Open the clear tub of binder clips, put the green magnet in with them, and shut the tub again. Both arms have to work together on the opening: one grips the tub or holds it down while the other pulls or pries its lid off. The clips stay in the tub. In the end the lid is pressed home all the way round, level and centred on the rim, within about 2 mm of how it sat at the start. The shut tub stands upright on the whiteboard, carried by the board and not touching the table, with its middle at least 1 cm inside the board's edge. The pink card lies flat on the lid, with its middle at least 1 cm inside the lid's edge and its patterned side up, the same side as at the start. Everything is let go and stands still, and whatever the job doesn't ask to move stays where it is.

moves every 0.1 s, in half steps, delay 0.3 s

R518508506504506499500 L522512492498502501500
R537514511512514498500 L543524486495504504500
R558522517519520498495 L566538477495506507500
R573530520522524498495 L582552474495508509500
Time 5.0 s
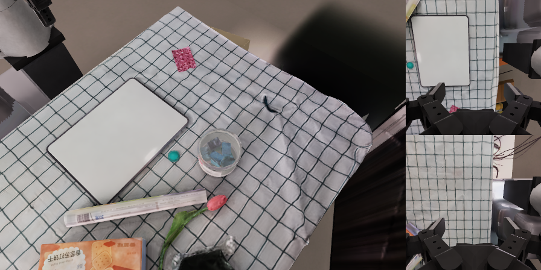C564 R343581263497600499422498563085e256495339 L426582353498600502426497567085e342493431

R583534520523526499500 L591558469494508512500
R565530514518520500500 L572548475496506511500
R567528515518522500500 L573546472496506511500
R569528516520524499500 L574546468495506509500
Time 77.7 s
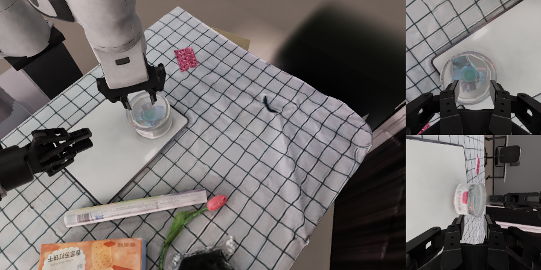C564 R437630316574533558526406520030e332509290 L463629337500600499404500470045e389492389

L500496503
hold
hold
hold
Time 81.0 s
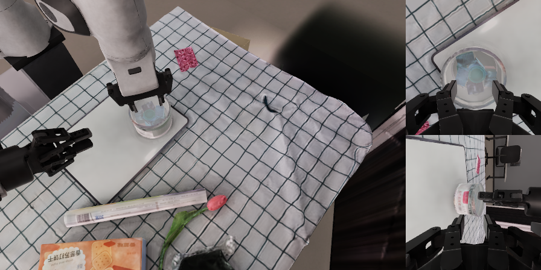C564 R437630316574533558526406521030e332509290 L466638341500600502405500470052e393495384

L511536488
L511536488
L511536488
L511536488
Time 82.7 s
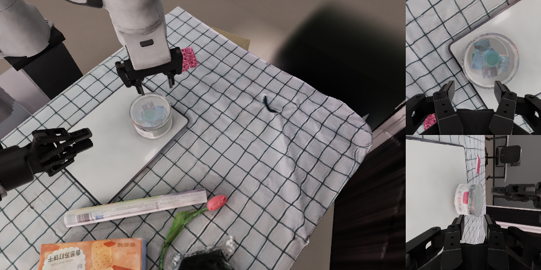C564 R437631316574533558526406521030e332509290 L473630352500600500405500469059e392493391

L529500590497504500505
L531500588
L532502587497504500505
L532504587497504500505
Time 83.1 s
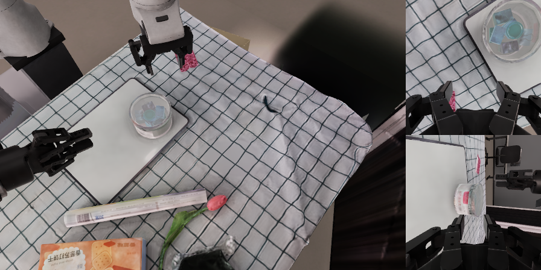C564 R437631316574533558526406521030e332509290 L477630366499600501405499469068e393492394

L532504587
L531520576
L528534563
L526544548
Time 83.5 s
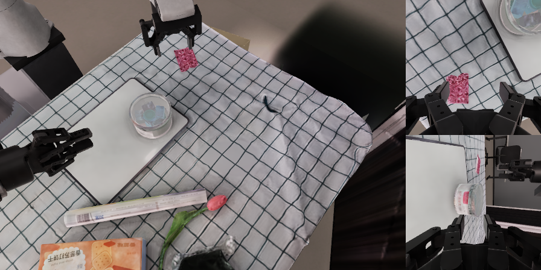C564 R437631316574533558526406521030e332509290 L482630380499600501405500470073e394492397

L528548537
L531546529
L531544519
L530540512
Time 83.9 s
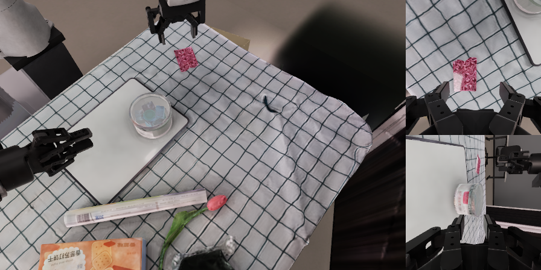C564 R437631316574533558526406521030e332509290 L483633390498600500405498470073e396493398

L526538507
L527536504
L524536504
L525534505
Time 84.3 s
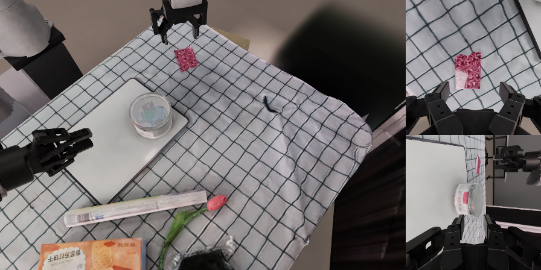C564 R437631316574533558526406521030e332509290 L484637393497600501405498470073e400495396

L524532504
L523526502
L523522499
L522518498
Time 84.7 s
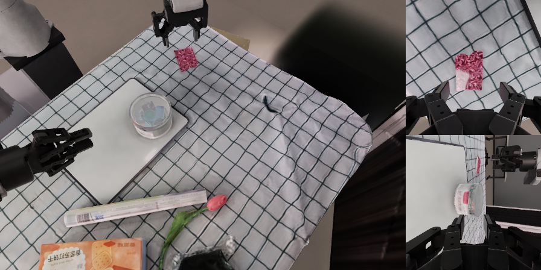C564 R437631316574533558526406521030e332509290 L484640393497600501404498471073e402496395

L522516498
L522514498
L522514498
L518514500
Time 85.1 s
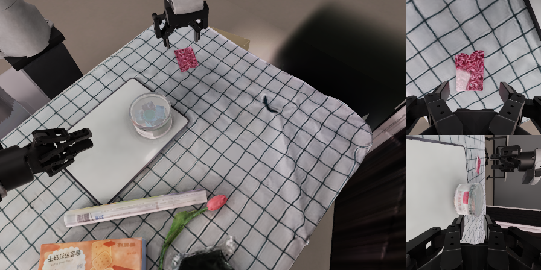C564 R437631316574533558526406521030e332509290 L484640394497600501404498471073e403497395

L511512501
L506508501
hold
hold
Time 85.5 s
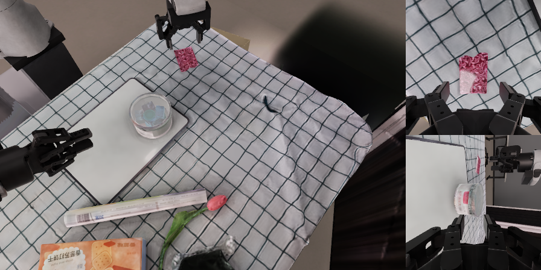C564 R437631316574533558526406521030e332509290 L487642394499600500404499471073e405498394

L499494498
L500494500
L497496500
L497496500
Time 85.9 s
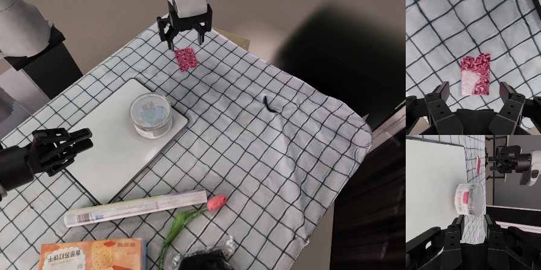C564 R437631316574533558526406521030e332509290 L487643394499600500404499471073e406498394

L497496500
L497496500
L497496500
L497496500
L497496500
L496496501
L496498501
L496498501
L494500502
L494500502
L496516501
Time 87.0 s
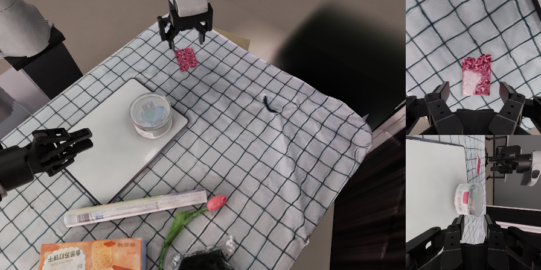C564 R437631316574533558526406521030e332509290 L488642393500600500404500471073e406498394

L497530500500498497500
L499546498
L503562497501498494500
L506564498
L507560499
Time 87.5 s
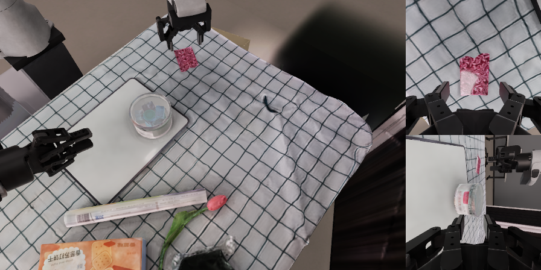C564 R437631316574533558526406521030e332509290 L486644393500600499405499470073e406499394

L510548500
L513536500
L516530500
L517526499
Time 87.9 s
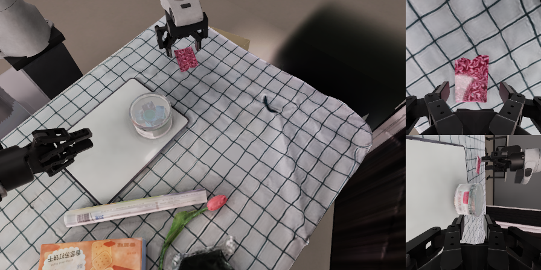C564 R437631316574533558526406521030e332509290 L485650393500600499405500469073e409501392

L519524498
L519524498
L519522498
L519520498
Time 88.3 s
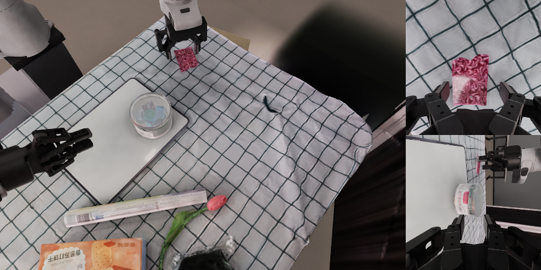C564 R437631316574533558526406521030e332509290 L485652393501600499405500469073e411502392

L519518498
L519518498
L516516497
L512514498
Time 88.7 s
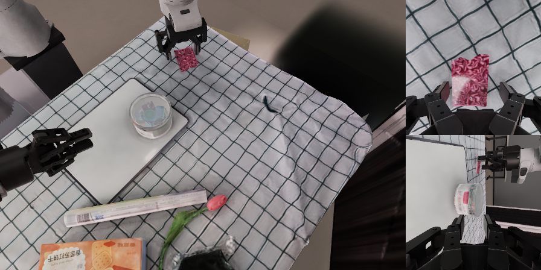C564 R437631316574533558526406521030e332509290 L485653393501600499405500469073e412503391

L507508499
hold
hold
L500496500500498500490
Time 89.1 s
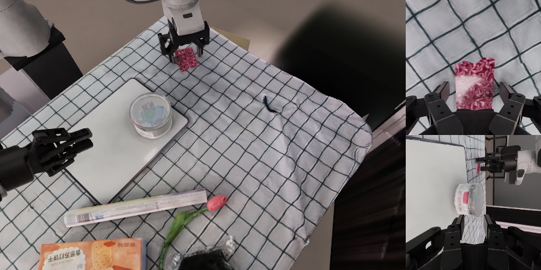C564 R437631316574533558526406521030e332509290 L487655393502600500405501470073e414504391

L500496500500498500490
L500498500500498500487
L492500499501500502495
L492498499
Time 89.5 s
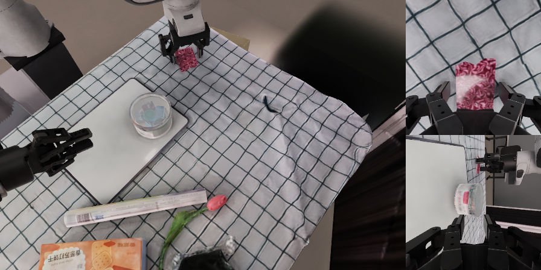C564 R437631316574533558526406521030e332509290 L488655393502600499405502469063e414505390

L489498499
L487498500
L486498499
L486498499
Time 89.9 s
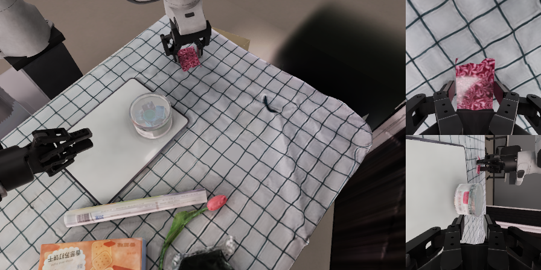C564 R437631316574533558526406521030e332509290 L488655393503600499405502469057e414505391

L486498499
L486498499
L486498499
L486498499500500503488
L489498499500500503488
L489500499500500503490
L486504499501500504493
L489504499500500503493
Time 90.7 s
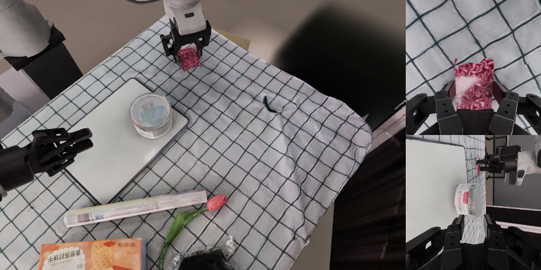C564 R437631316574533558526406521030e332509290 L488654393503600499405503469053e414505391

L489504499500500503493
L489504499
L489504499
L489504499
L489504499
L489504499
L489504499
L489480499
L489456499501500504490
L489434499501500507490
L492414499499498506490
L494424499
L496444501
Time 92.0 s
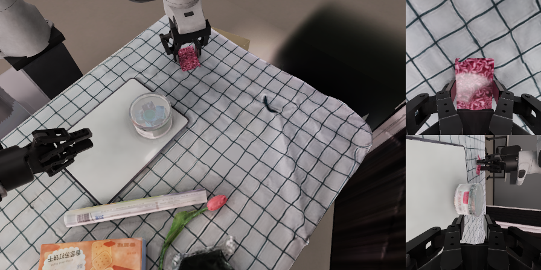C564 R437631316574533558526406521030e332509290 L487653393501600500405501470052e412503391

L493466504
L488482504
L489486506
L491486505
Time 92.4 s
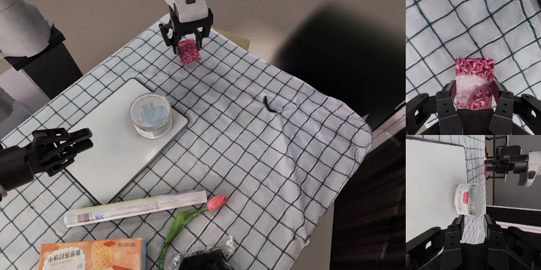C564 R437631316574533558526406521030e332509290 L488645393500600499405500470052e408500392

L494484502
L497486500
L497490500
L500496500
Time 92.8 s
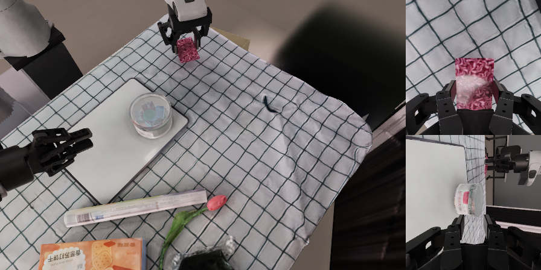C564 R437631316574533558526406521030e332509290 L487644393499600500405499469052e407499393

hold
hold
L500504500
hold
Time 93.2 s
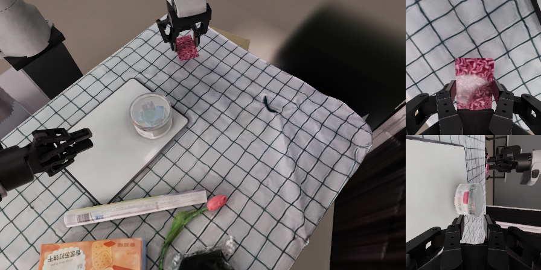C564 R437631316574533558526406521030e332509290 L486643393500600499405499469052e405498394

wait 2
L503502500
L503502500
L503502500
L503502500
L503502500
L503502500
L503502500
L503502500
L503502500
L496488483
L489472465
L478448432502500499490
L467426406
L459428396
L452438400
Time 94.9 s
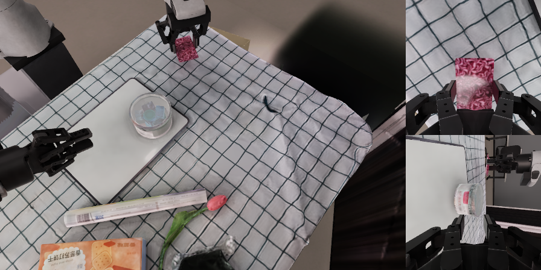C564 R437631316574533558526406521030e332509290 L486642390500600501405500469052e403497393

L450454414
L448472421
L450484420
L451490418
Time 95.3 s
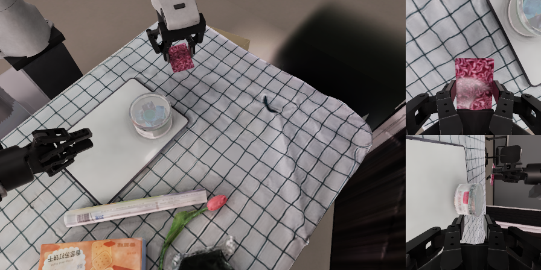C564 R437631316574533558526406521030e332509290 L482633373501600501405501470052e397494392

L450492414
L452492413
L456490415
L459492415
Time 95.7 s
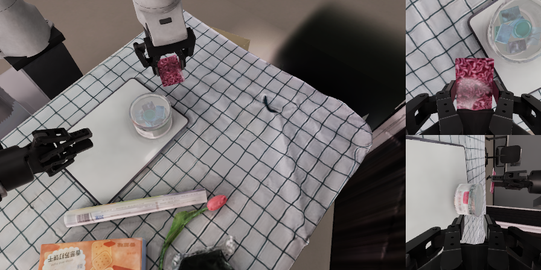C564 R437631316574533558526406521030e332509290 L477632360501600501405501469052e394493391

L462492412
L472492427
L480510444
L488528460
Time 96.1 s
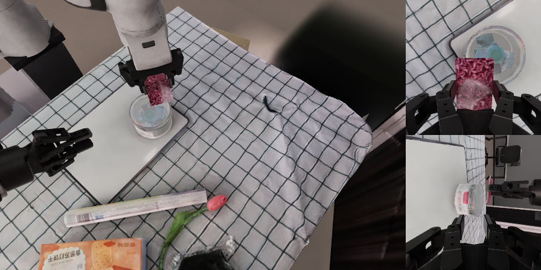C564 R437631316574533558526406521030e332509290 L470633347500600500405501469052e392494388

L495536478
L501538486
L506534488
L508528488
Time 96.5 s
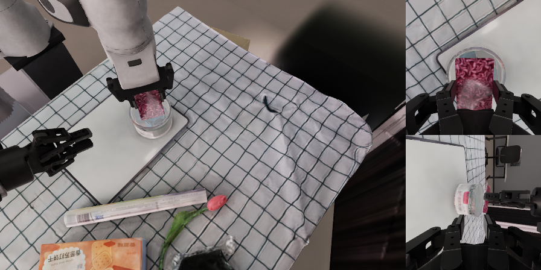C564 R437631316574533558526406521030e332509290 L466634340500600501405500470052e392494385

L507518487
L506516488
L504516489
L505516491
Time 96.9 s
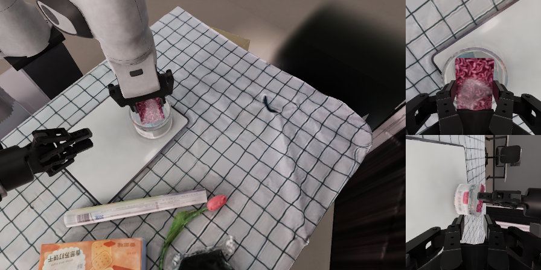C564 R437631316574533558526406521030e332509290 L466637340500600502405500470052e393496383

L505516491
L504516489
L504512489497498500514
L504510489497498500506
L504508489497498500514
L506506488497498500505
L506502488496498498512
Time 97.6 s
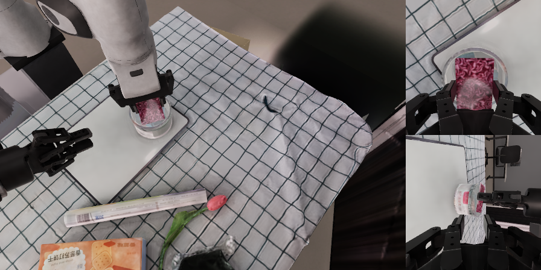C564 R437631316574533558526406521030e332509290 L466638340500600502405500470061e394496383

L504502489496498498506
L504502489496498498505
L504502489
L504502489
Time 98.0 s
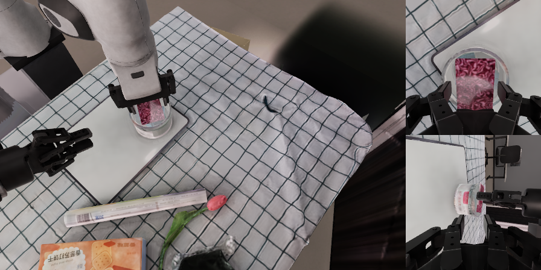C564 R437631316574533558526406521030e332509290 L467638340500600503405500470072e394496382

L502502490
L502502493
L502500496
hold
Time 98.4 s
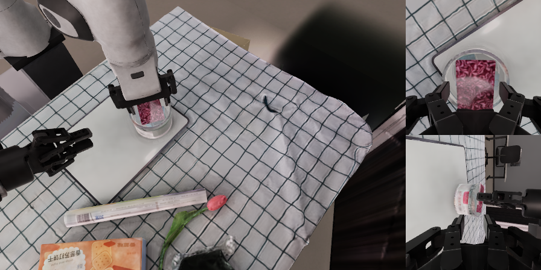C564 R437631316574533558526406521030e332509290 L467638339500600502405501470072e394496382

hold
L501482502
L501466502
L500438503
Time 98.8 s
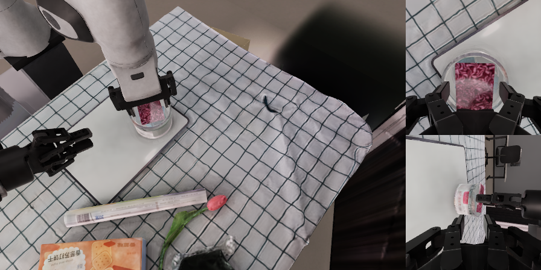C564 R437631316574533558526406521030e332509290 L467638339500600501405501469072e394496382

L497412505
L492384509503502503510
L491366515503502503510
L488376517504500502510
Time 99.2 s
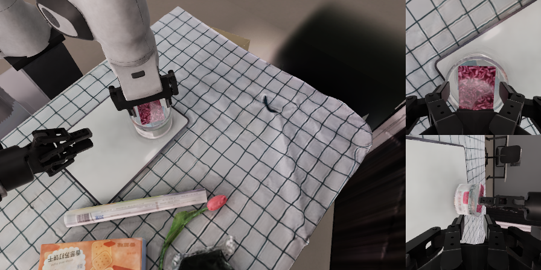C564 R437631316574533558526406521030e332509290 L468636337501600500405501469072e393496383

L485396520
L484434521
L485466523
L486486521507502502500
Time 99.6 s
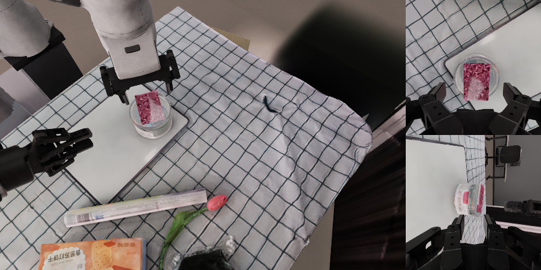C564 R437631316574533558526406521030e332509290 L469618336501600498405500469085e387491391

L488496523507502502500
L489496522507502502500
L489496522507502502500
L491494518
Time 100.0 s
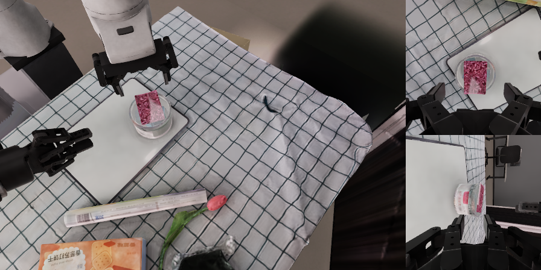C564 R437631316574533558526406521030e332509290 L468614336501600498405500469085e384490395

L490494510
L491492505
L493494501
L494496499
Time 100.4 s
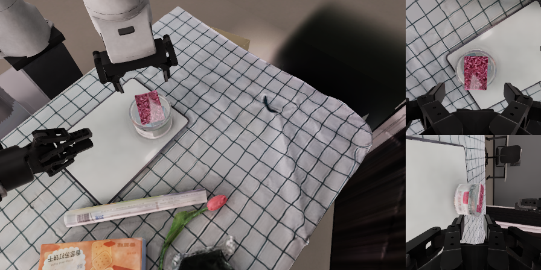C564 R437631316574533558526406521030e332509290 L468614339500600501405500469085e384490395

hold
hold
hold
hold
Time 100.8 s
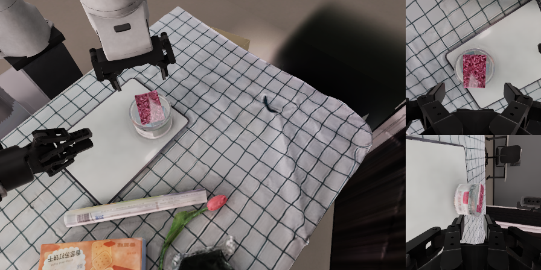C564 R437631316574533558526406521030e332509290 L467613339500600501405500470085e383489396

hold
hold
hold
hold
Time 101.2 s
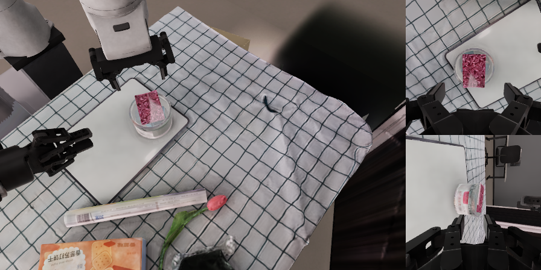C564 R437631316574533558526406521030e332509290 L467613339500600501405500469085e383489396

hold
hold
hold
hold
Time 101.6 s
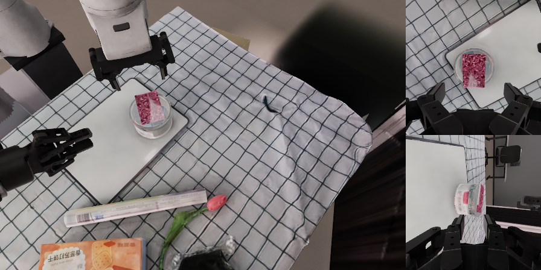C564 R437631316574533558526406521030e332509290 L467613339500600501405500469085e383489396

hold
hold
hold
hold
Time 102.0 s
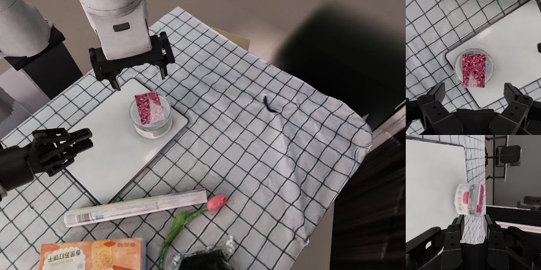C564 R437631316574533558526406521030e332509290 L467613339500600501405500469085e383489396

done
